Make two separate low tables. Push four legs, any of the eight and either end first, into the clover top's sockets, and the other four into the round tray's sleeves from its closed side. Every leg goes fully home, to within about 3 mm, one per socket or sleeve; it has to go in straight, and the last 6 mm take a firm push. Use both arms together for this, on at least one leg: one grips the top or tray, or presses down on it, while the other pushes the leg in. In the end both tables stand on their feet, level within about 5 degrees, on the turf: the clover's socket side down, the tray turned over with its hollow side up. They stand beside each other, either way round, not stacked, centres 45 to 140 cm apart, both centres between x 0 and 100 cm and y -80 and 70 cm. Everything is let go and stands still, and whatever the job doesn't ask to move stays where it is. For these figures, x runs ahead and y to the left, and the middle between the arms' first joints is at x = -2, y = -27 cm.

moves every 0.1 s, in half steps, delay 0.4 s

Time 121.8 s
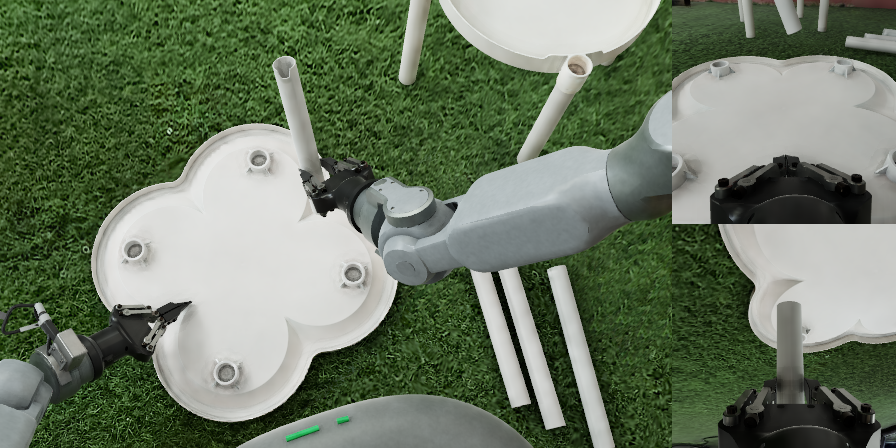C572 R490770363455567559417493445028e586653318 L446807321566553554564500423000e406692230

R451492549525496513490
R458494540520498510490
R462500533517496507490
R462498533518496509490e483554472
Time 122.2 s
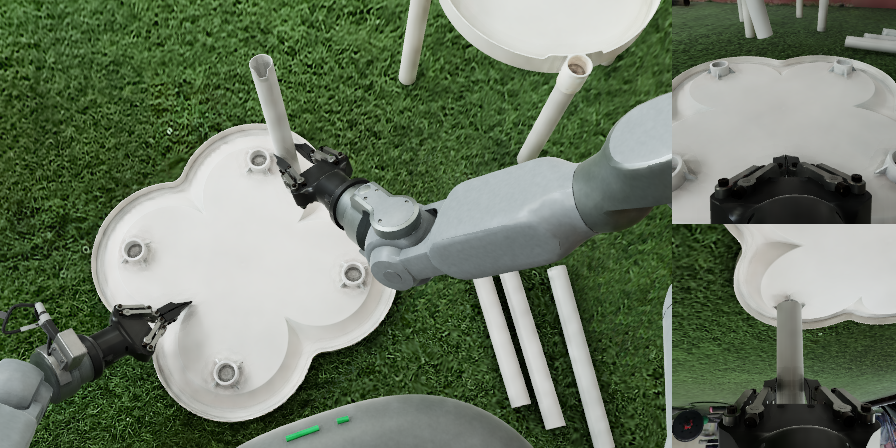C572 R481769370447554565421496439028e581660317 L446807321566553554563500423000e406692230

R470502527515496506490e492556469 Le507508491
R488514522507502504490 Le507508491
R497516520
R496522505502500501490
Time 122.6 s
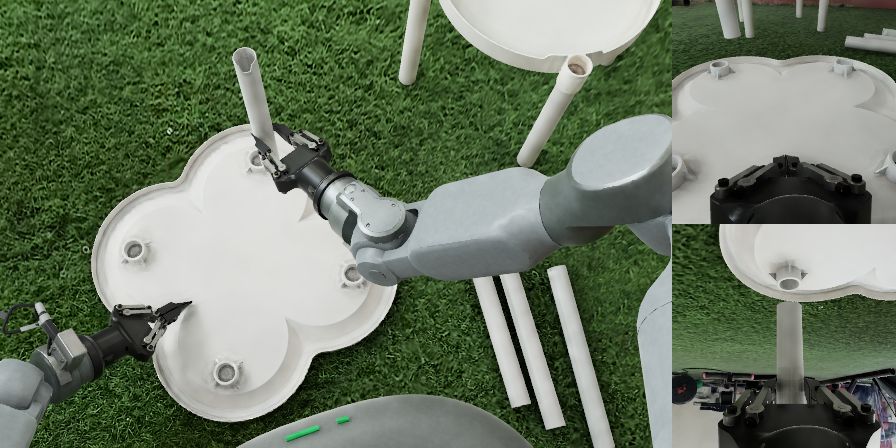C572 R472768377441540570423499436028e575668314 L446807321566553554563500423000e406692229

R497514503e507534475
R501512504e512536472
R507512510
R509512511
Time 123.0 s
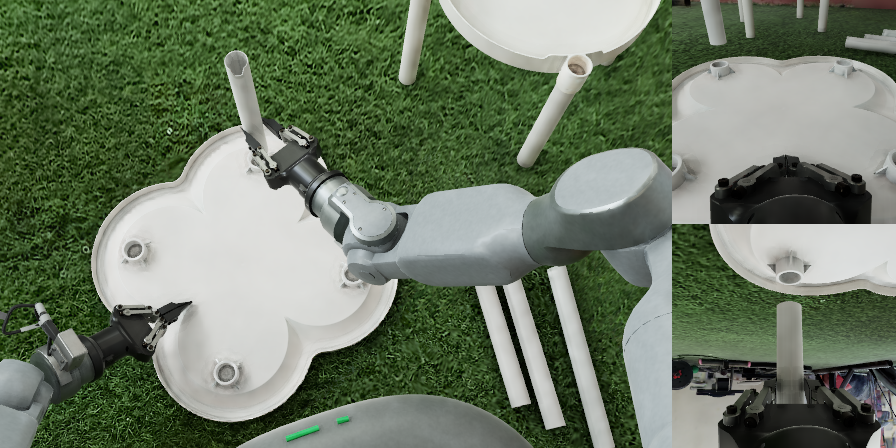C572 R469771380440535572424501435028e573677309 L446807321566552554564500423000e407693228

R503514503
R500516500e500526477
R499510502e506526477
R505504505
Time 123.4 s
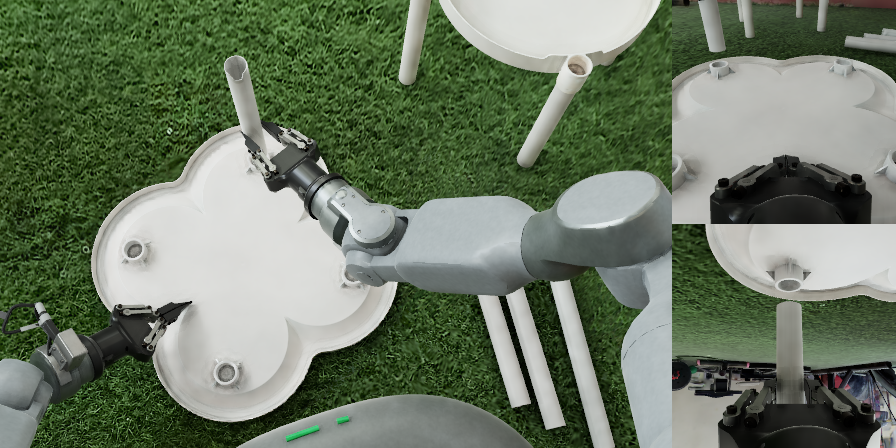C572 R468774380439535572424501435028e573682305 L446807321566553554563500423000e407693228

R504496507 Le506506493
R505500504 Le506506493
R505500504
hold
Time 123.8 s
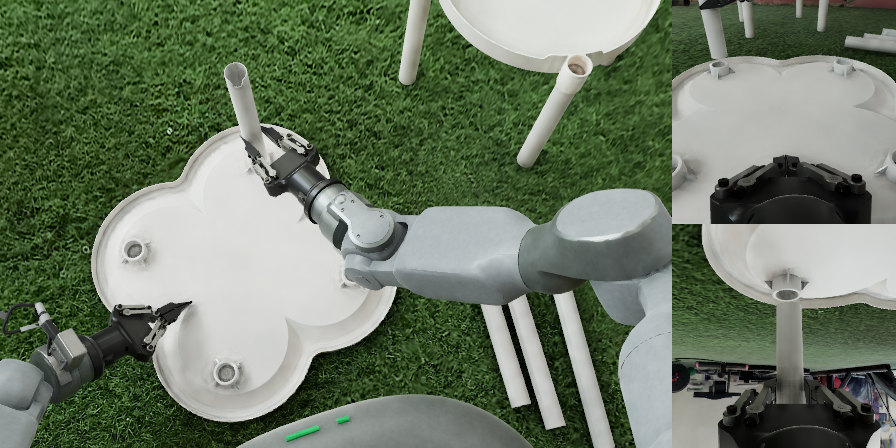C572 R468776380439535572424501435028e573685303 L446807321566553554563500423000e407693228

hold
hold
hold
hold
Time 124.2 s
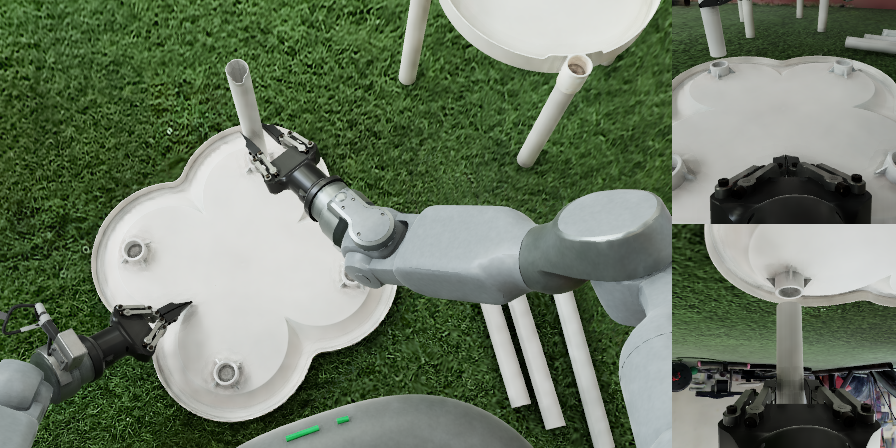C572 R468776380440534572424501435028e573685302 L446807320566552554564500423000e408694228

hold
hold
R496504499
R492506500501500502490
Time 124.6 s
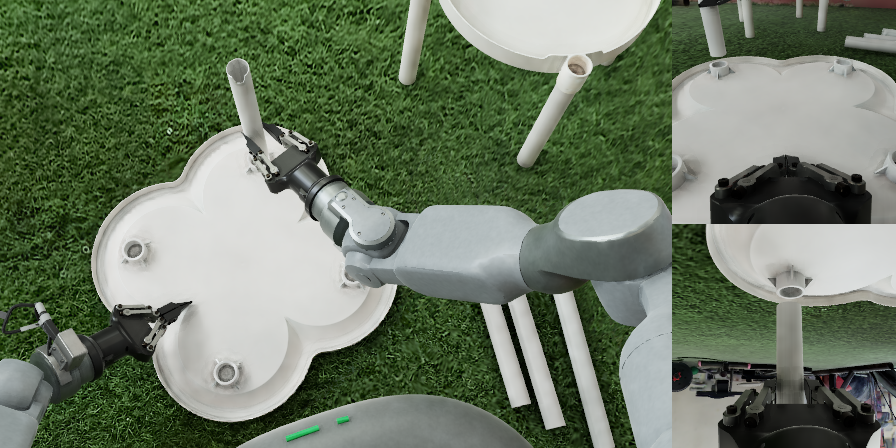C572 R469776380440534572424501436028e573685302 L446807321566553554563500423000e408694227

R492510500
R494514498
R498510501e500520479
R498508501e502522478
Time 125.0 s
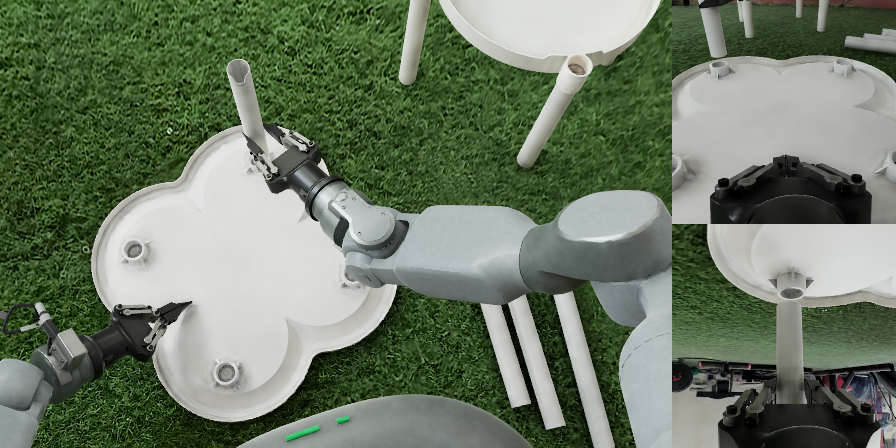C572 R469776381440534572424501436028e573686302 L446807321566553554563500423000e408694227

R501506504
R499504504
R496504499
hold
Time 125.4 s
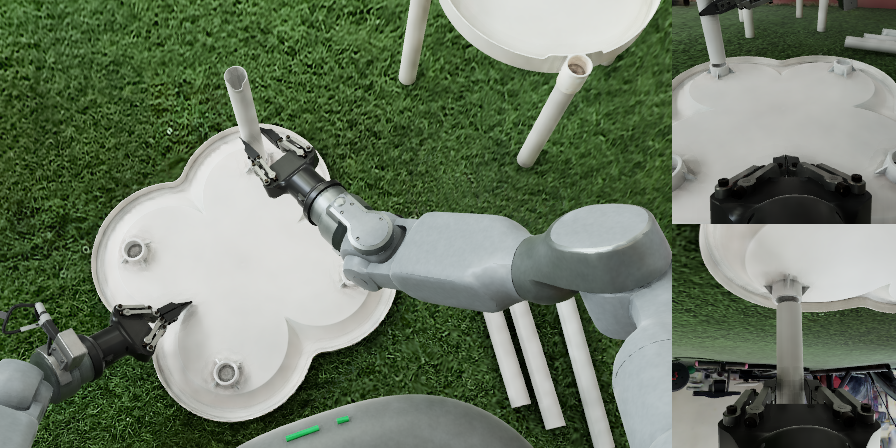C572 R468779380439534572424501435028e572688300 L446807321566553554563500423000e408694227

Re502508492
R496498501e502506492
hold
hold
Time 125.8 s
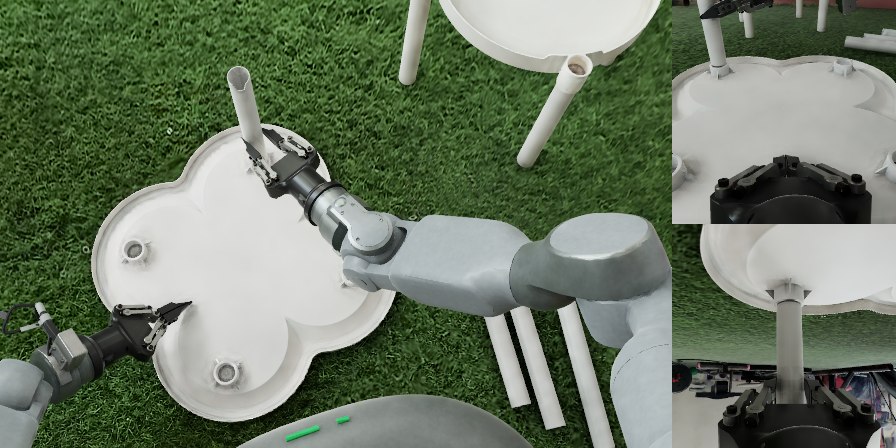C572 R468780380439534572424501436028e571690298 L446807321566553554563500423000e408694227

hold
hold
hold
hold
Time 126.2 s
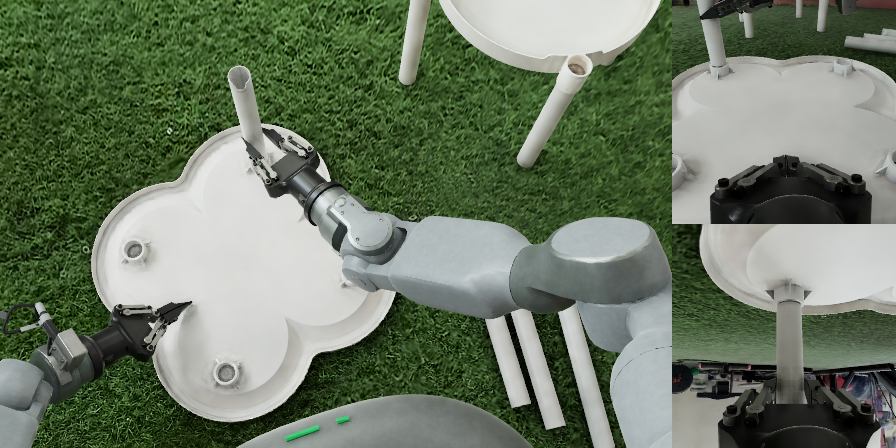C572 R468780380440534572423500436028e571691297 L446807320566553554563500423000e408694227

R501500498
hold
R501502498
R502504501e504512487
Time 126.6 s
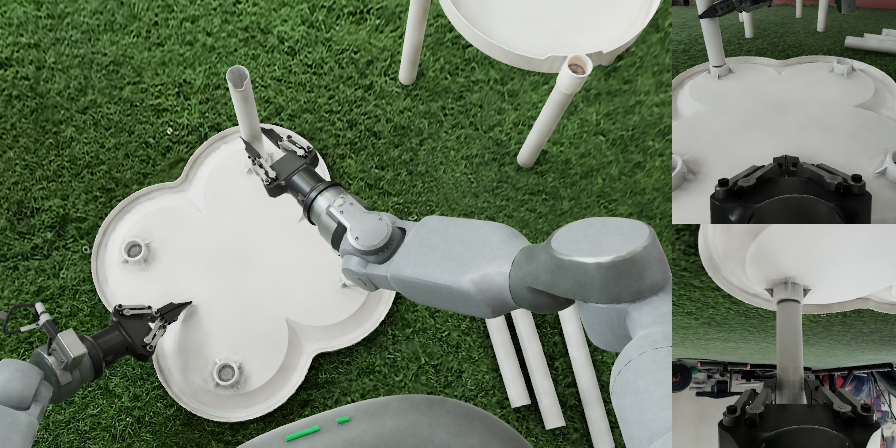C572 R468780381439533572424501436028e571691297 L446807320566553554563500423000e408694227

R502506501e502514484
R503506503
R501506502
R500508500
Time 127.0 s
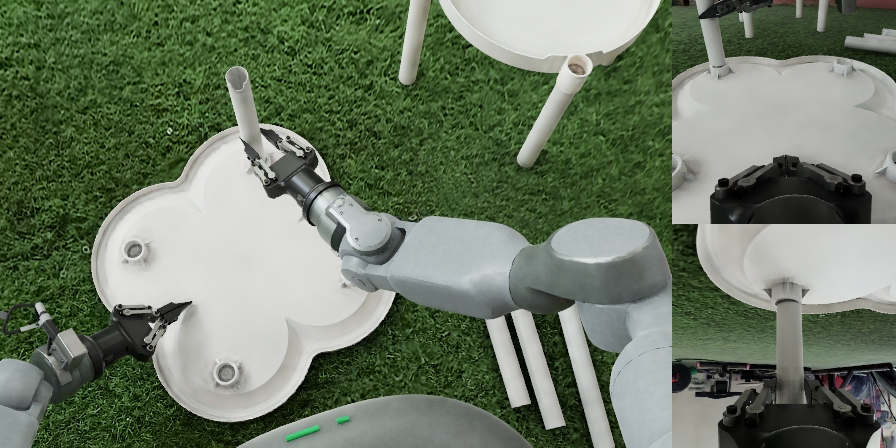C572 R467780380439533572424501435028e571691297 L446807320566553554563500423000e408694227

R499510498
R499510498
R499508498e498514485
R499504498e500512485
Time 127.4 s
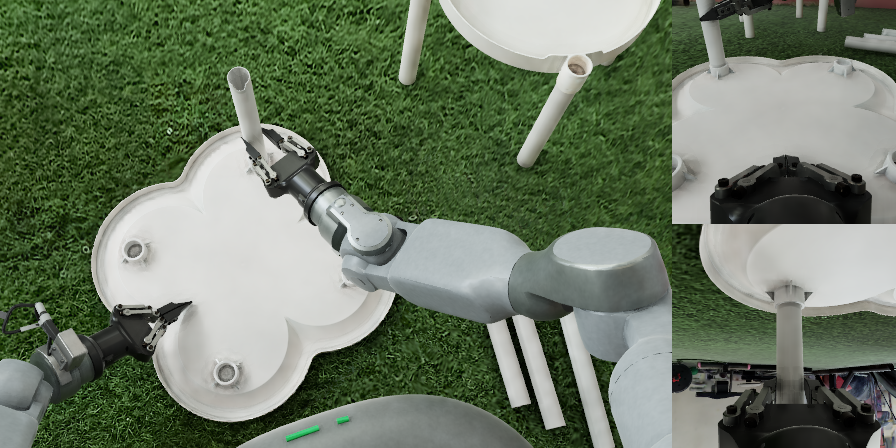C572 R468781381439533572424501436028e571693295 L446807320566553554563500423000e408694227

hold
hold
hold
R498502499 L500504500
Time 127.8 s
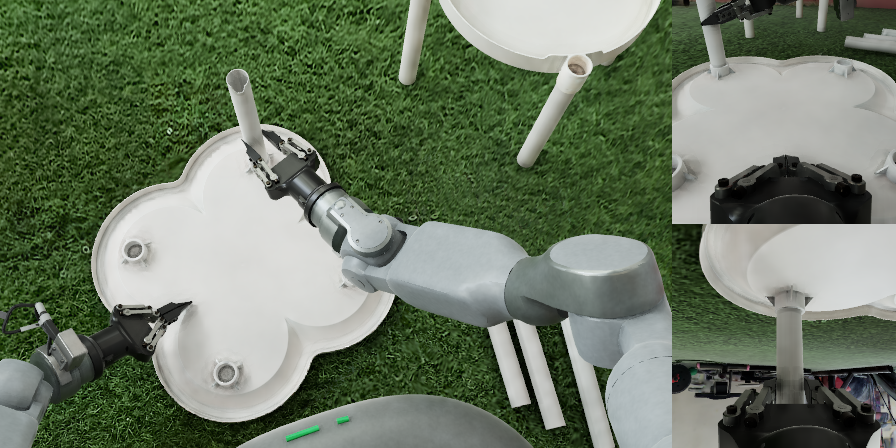C572 R468783380439533572424501435028e570694293 L446807320566553554563500423000e408694227

R501506498 L500508500
R501510496 L500508500
R501514496 L499508498
R504518495 L497506495
R504520495 L497506495
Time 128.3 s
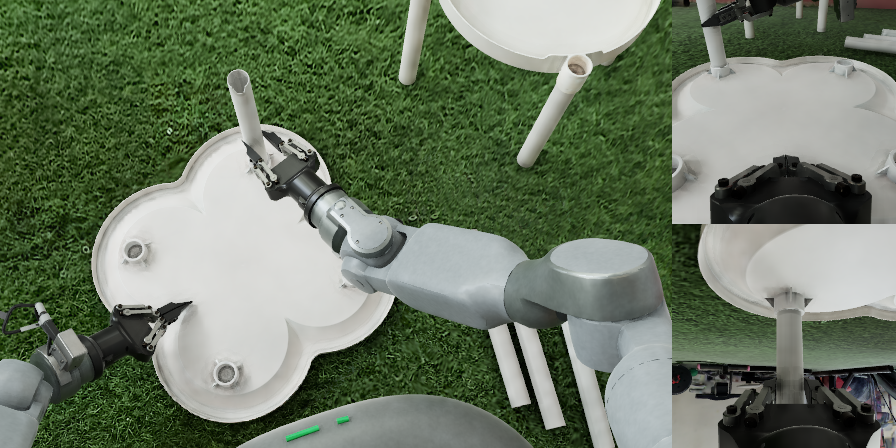C572 R468783380439533572424501436028e570695292 L446807321566552554563501423000e408694228

R501512496e497512487 L497506495
R504510495e501510488 L497506495
R504510495 L499506496
R504510495 L498506493
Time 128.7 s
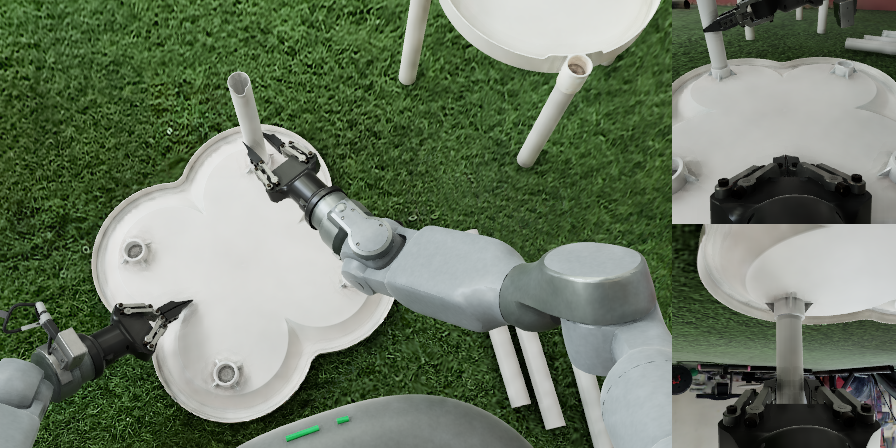C572 R468785380439533572423501436028e569696292 L447807321566552554563501423000e409694228

R504510495 L498506493
R504510495 L499506496
R504510495 L499506496
R504510495 L497506495
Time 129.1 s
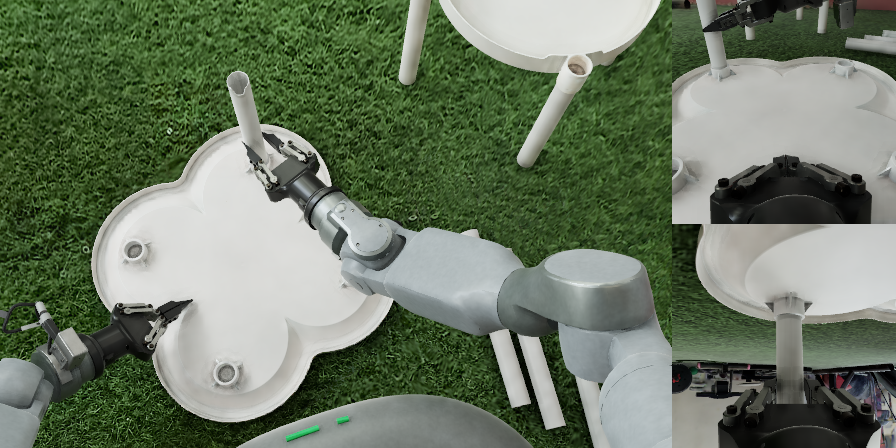C572 R468785381439532573423500436028e568697290 L446807321566552554563501423000e409694228

R504510495 L497506495
R504510495 L499506496
R504510495 L499506496
R504510495 L497506495
R504510495 L497506495
R501504498 L499504496
R498498499 L499500496
R500498500499500498516 L499500496
R500498500501498498516 L500500494
R500498500502498501514
R501498502502500501505
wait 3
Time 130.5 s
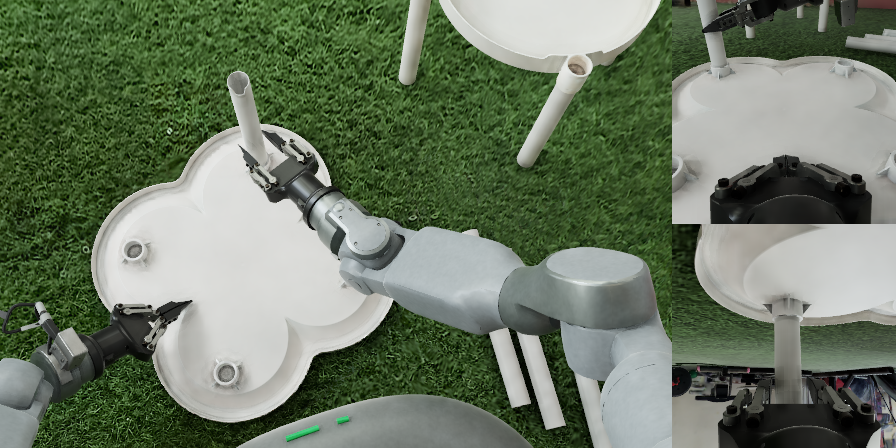C572 R467785380439534572424500435041e569697291 L446807321566552554564500423000e408694228

R512492487
R525486472
R541484457497500497500
R551484450495500496500
